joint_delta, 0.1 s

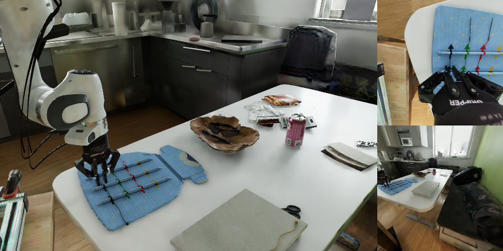R joints 53 18 -5 -154 12 174 114, 284 274 26, 1 0 -100, 98 19 1, 20. Camera 277 -510 572, 32 84 -44, 93 -36 0

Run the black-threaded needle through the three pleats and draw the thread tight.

R500503500502500499501499
